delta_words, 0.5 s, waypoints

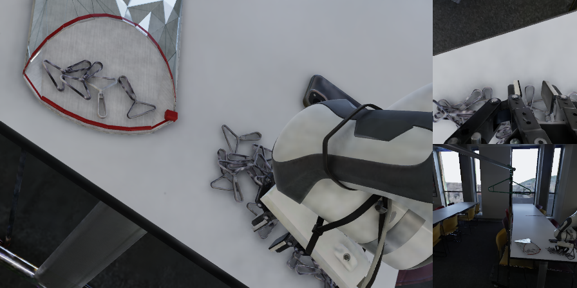R 440 671 321, -1 100 -2, -75 0 66, 31. Camera 696, 41 76 50, 88 -47 0

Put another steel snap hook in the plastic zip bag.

R right 1 down 11 away 4 tipaway 1 cw 1 tipright 1 close 1
